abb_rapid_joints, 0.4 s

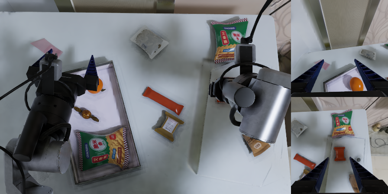R joints -84 -63 79 -109 -62 68 -14, 468 -176 78, 47 0 -88, -2 -100 -1, 71. L joints -9 9 6 -115 17 43 99, 534 232 107, 95 -12 -28, -13 -99 -3, 103. Camera 189 38 913, 28 0 -96, 2 -100 0
T_ROB_R: MoveAbsJ [-84.4,-63.3,78.6,-109.0,-62.3,67.5,-14.4], vmax, fine, tool0;
T_ROB_R: g_MoveTo 70.9;
T_ROB_L: MoveAbsJ [-8.9,8.8,6.4,-115.0,17.3,43.1,99.2], vmax, fine, tool0;
T_ROB_L: g_MoveTo 103.4;

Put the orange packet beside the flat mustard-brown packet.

T_ROB_R: MoveAbsJ [-83.0,-62.5,79.5,-107.6,-60.6,65.7,-14.8], vmax, fine, tool0;
T_ROB_R: g_MoveTo 71.7;
